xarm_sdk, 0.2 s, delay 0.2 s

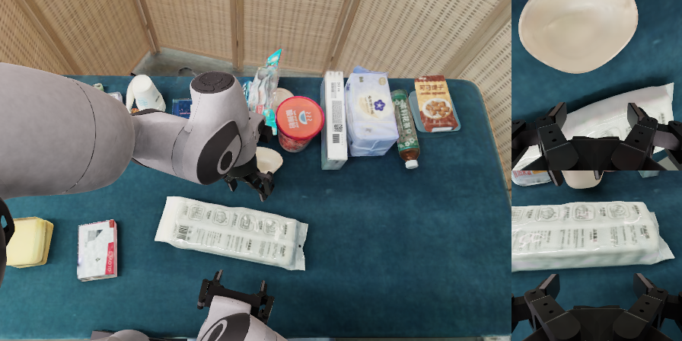R 200 29 81, 65 -7 -75, -11 -99 0, 85. L 398 42 85, -22 -20 -95, -27 -93 26, 70. Camera 156 10 852, 36 2 -93, 13 -99 2
right.set_servo_cartesian([199.7, 29.4, 81.0, 179.8, -41.1, -6.3])
right.set_gripper_position(849)
left.set_servo_cartesian([398.4, 41.6, 85.2, 164.9, 8.5, -18.8])
left.set_gripper_position(700)

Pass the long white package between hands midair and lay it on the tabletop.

right.set_servo_cartesian([199.7, 30.9, 76.9, 180.1, -40.5, -6.7])
left.set_servo_cartesian([396.6, 42.1, 84.9, 165.0, 8.5, -18.8])
